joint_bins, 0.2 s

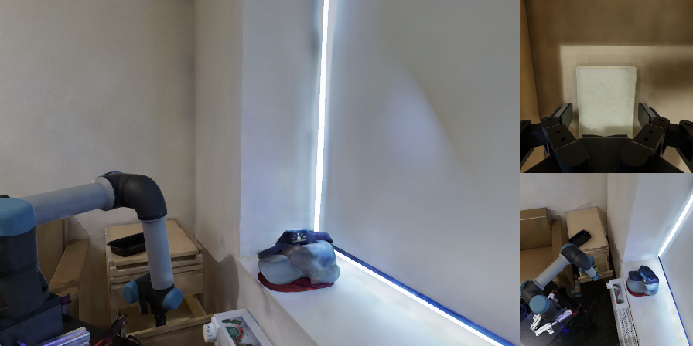R joints -181 -3 84 -171 -90 -144, 588 122 -305, 0 0 -100, 60 80 0, 76. Camera -384 -817 548, 88 45 -13, 45 -89 2

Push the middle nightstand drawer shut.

128 112 142 130 128 128 228
